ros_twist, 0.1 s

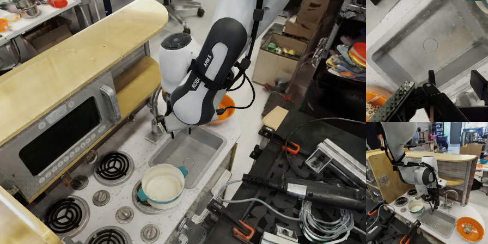R 593 -49 186, 3 -7 -100, 57 82 -4, 51. Camera 236 403 867, 41 -53 -74, -79 -61 0

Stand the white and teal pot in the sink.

twist: {linear: {x: -0.010, y: 0.144, z: -0.008}, angular: {x: -0.01, y: -0.09, z: -0.29}}
gripper: {position: 0.045}
